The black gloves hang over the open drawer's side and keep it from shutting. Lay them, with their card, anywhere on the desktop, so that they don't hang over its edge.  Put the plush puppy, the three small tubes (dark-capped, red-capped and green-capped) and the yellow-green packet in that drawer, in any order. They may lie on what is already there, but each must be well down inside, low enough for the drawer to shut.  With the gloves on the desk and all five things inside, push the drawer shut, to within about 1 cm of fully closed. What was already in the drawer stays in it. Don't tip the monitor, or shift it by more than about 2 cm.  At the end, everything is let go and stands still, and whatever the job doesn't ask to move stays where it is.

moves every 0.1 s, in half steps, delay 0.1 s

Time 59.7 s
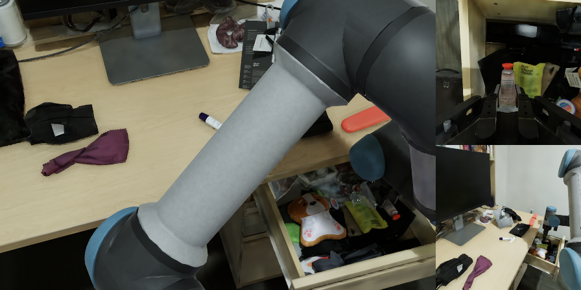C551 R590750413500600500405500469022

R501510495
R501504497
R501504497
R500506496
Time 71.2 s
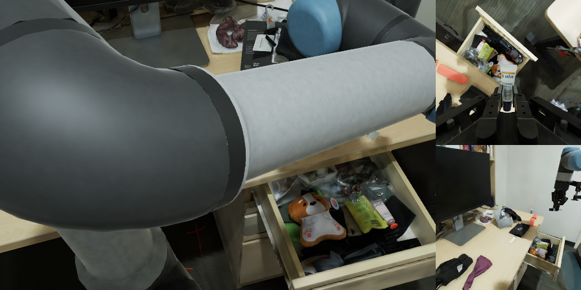C551 R549656392500600500441499419014

R503496501
R503496501
R503496501
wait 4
R507506503
R525526515500506500490
R553556534500514500490
R577588550500524500490
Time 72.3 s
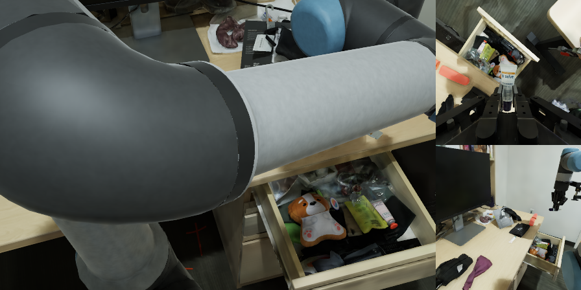C551 R552658393500600500440500420014

R592622559500530500490
R600652561500534500490
R602680560500538500490
R595700553500540500490
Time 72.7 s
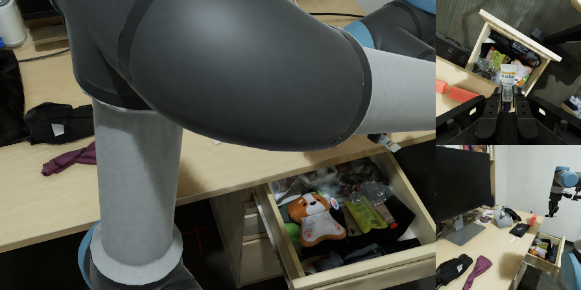C551 R568681404500600500426500433014

R581716542498540501490
R564722529498540501490
R547716516498538501490
R531698505500534500490
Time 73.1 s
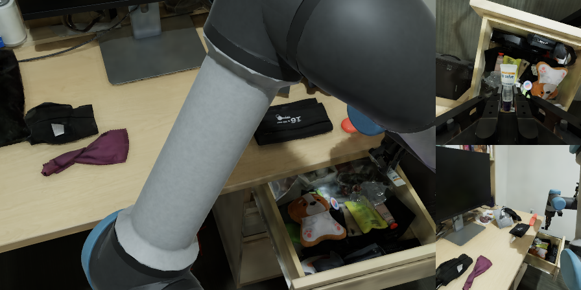C551 R583719411500600500412500453014

R517670497500528500490
R505632492500520500490
R500584493500514500490
R499538494501506502490
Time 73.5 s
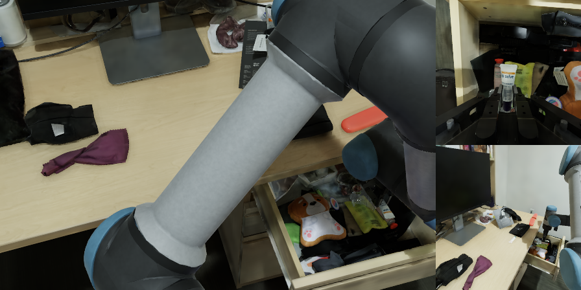C551 R586747411500600500405500468014

R499512498
R497504499
R497504499
R496504498
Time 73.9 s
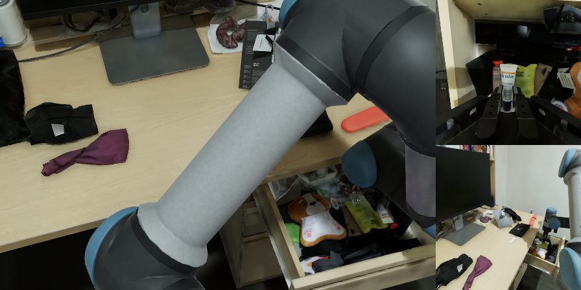C551 R586750411500600501405500470014

R496504498
R497504499
R497504499
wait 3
R500500500500500500522
R500500500500500500522
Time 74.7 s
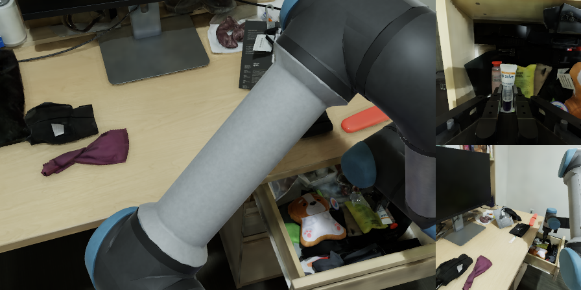C551 R586750411500600500405500470014

R500500500500500500522
R500500500500500500514
R500486500
R500474500
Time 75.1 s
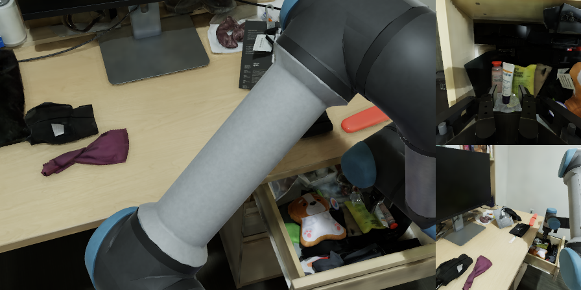C551 R586750411500600500405500470036

R497448499
R497432499
R480404493499484498500
R465390488499468498500
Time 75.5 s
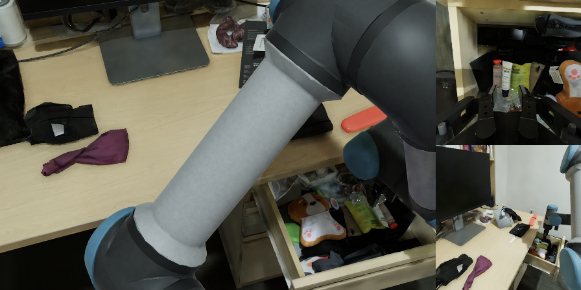C551 R585741410500600500405500470036

R450380483500456500500
R449384482500456500500
R446384481500454500500
R445384482502454499500
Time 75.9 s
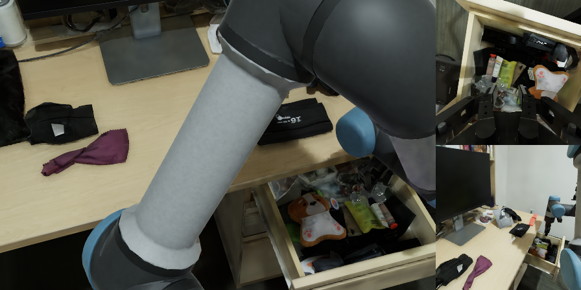C551 R577721407500600500415499447036

R437390491502454499500
R427396502500456500500
R414410519500454500500
R406420531500454500500
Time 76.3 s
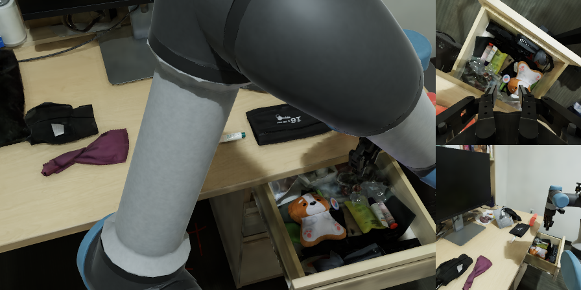C551 R565702406500600500434499425036

R437454524502470499500
R471478510500488500500
R500496500
R500496500
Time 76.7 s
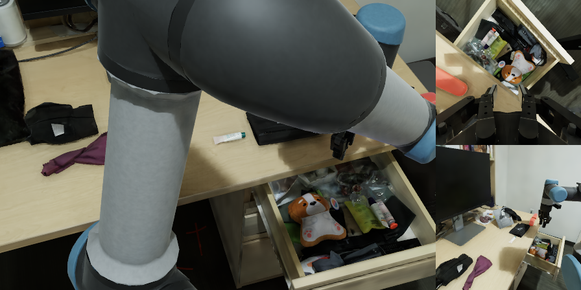C551 R555695409500600500447500415036

R501496502
R501496502
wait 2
R479500515502490499500
R423504546502466499500
R347510583500436500500
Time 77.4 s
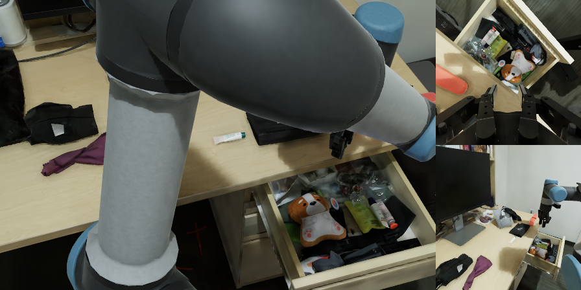C551 R553695411500600500450500413036

R284516599500414500500
R261520588500406500500
R281520562500416500500
R345516533498442501500
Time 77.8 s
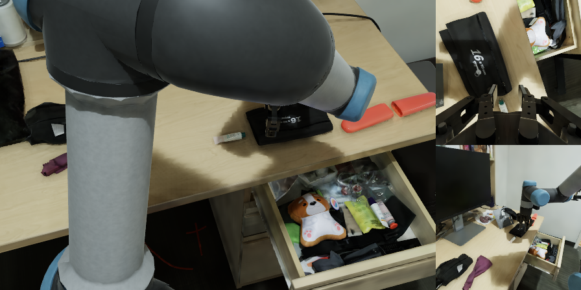C551 R516697427500600501499501400036

R426510512498474501500
R480504502500492500500
hold
hold
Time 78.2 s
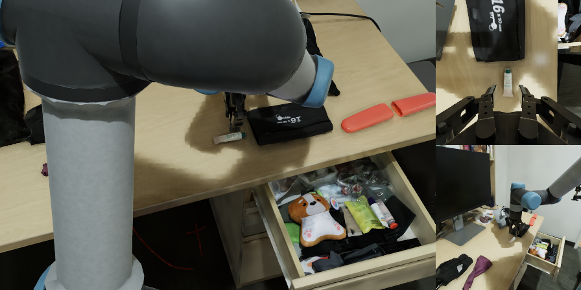C551 R502698430500600500517500402036

hold
hold
R499510498
R499518498
R500522500500498500500
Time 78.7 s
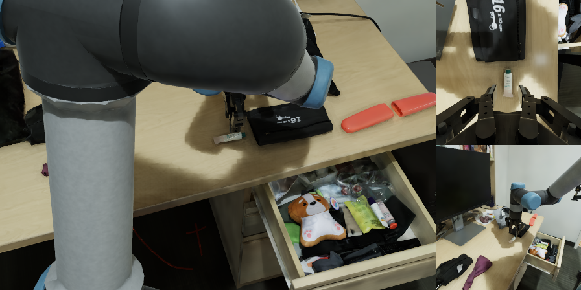C551 R502699430500600500518500402036

R500522500
R499518498500496500500
R499518498
R499516498
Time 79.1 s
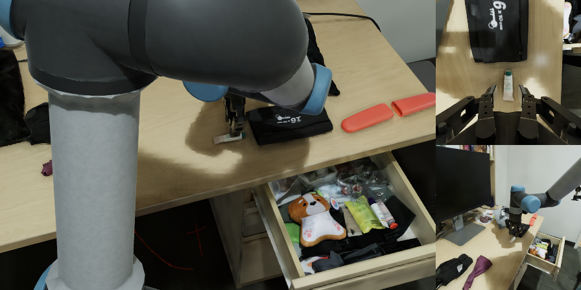C551 R502702430500600501519501402036

R499516498
R498514497
R499512498
R499512498
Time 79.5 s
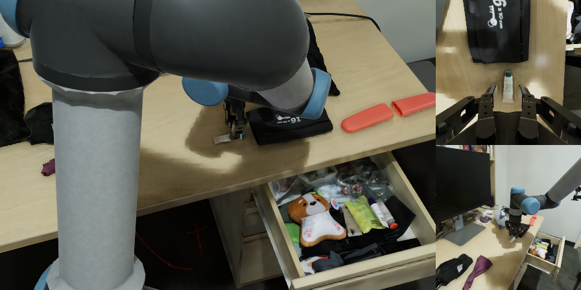C551 R502704430500600501519501402036

R499510498
R499510498
R499508498
R499510498
